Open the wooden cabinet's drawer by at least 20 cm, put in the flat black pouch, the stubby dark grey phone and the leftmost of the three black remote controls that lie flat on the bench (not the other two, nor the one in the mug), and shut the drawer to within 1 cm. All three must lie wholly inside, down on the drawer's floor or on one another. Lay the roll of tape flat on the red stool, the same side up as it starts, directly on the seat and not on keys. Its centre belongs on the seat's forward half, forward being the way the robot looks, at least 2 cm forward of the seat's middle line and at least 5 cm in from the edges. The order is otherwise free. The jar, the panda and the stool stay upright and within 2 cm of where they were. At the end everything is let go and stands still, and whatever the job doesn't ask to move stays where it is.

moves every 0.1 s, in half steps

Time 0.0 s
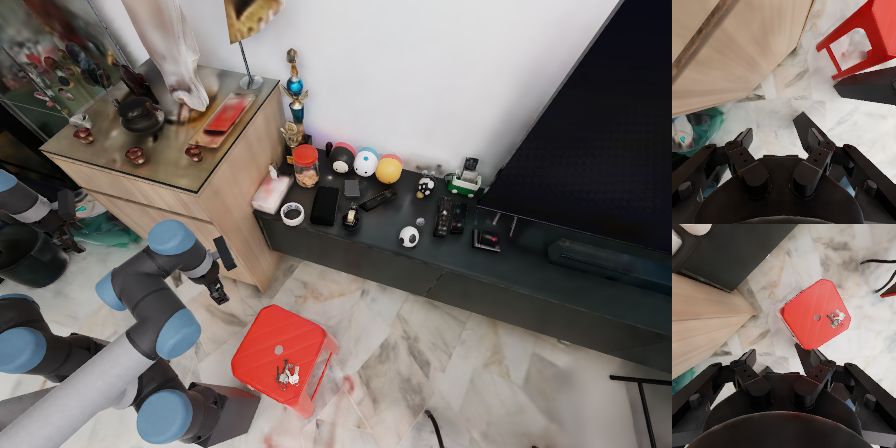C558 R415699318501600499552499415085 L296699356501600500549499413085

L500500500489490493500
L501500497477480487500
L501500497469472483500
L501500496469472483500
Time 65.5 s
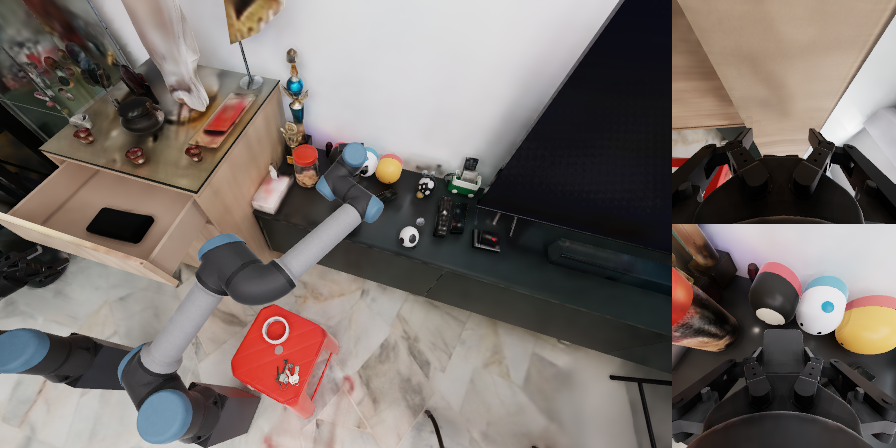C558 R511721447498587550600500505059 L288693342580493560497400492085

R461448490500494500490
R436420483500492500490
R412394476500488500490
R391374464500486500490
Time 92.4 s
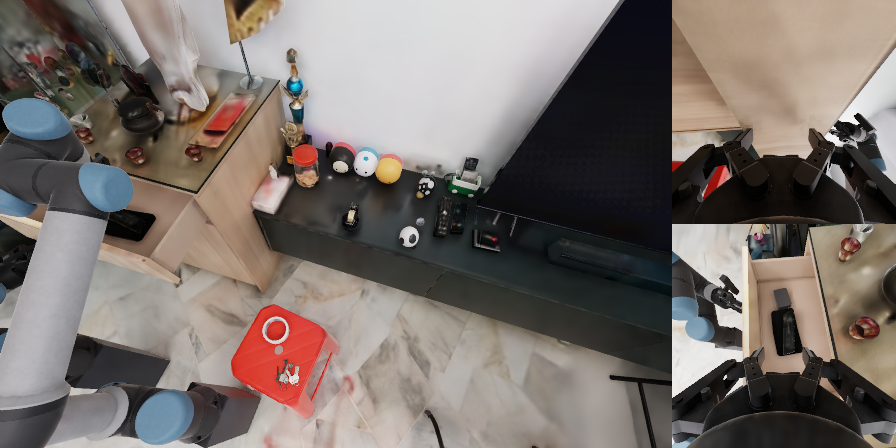C558 R341645362460590517539500592060 L290694348580493560497400492085

L509496535
L509496535
L511496534
L510496530
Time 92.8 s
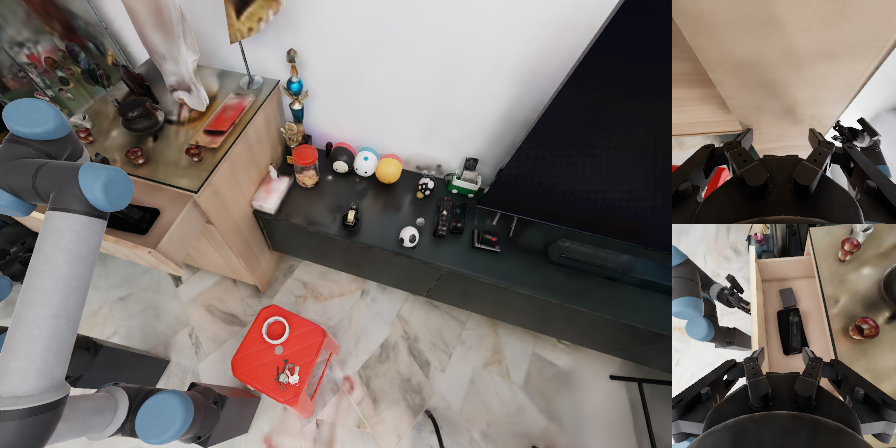C558 R341645362460590517539500592060 L292694354580493560497400492085

L510496530
L508496531
L511496534
L511496534
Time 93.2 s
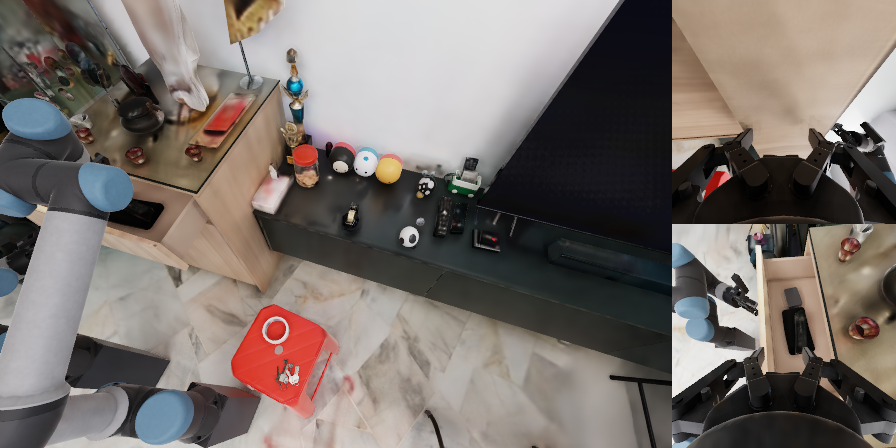C558 R341645362460590517539500592060 L293694359580493560497400492085

L511496534
L509496535
L509496535
L510496530
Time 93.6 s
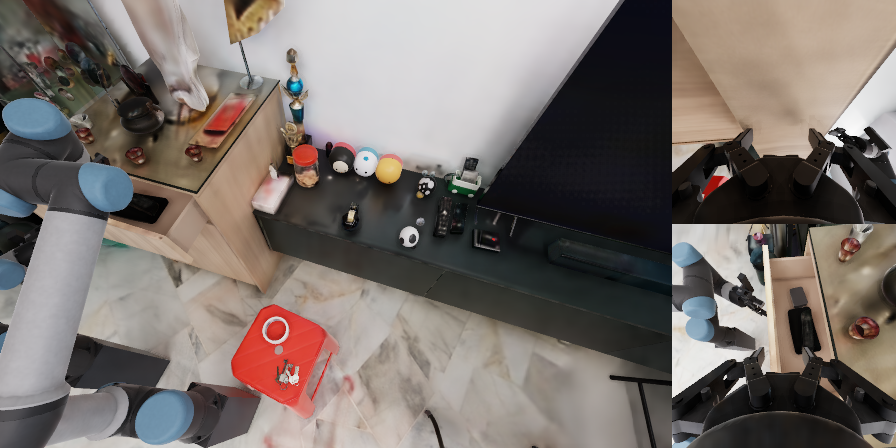C558 R341645362460590517539500592060 L295694364580493560497400492085

L510496530
L510498530
L511496534
L511496534
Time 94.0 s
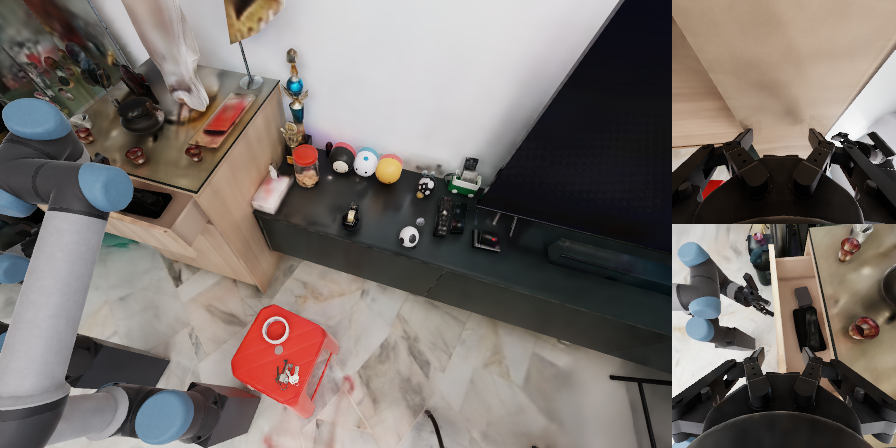C558 R341645362460590517539500592060 L297694370580493560497400492085

L511496534
L509496535
L509496535
L508496531
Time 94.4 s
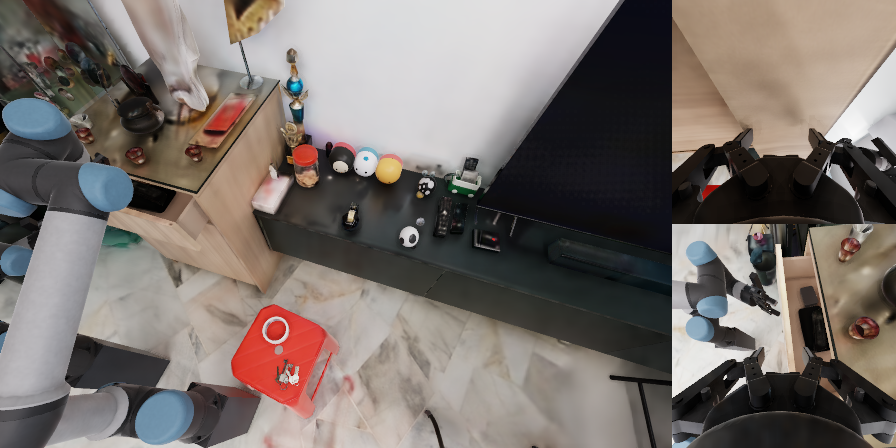C558 R341645362460590517539500592060 L299694376580493560497400492085

L510498530
L510498530
L511496534
L511496534
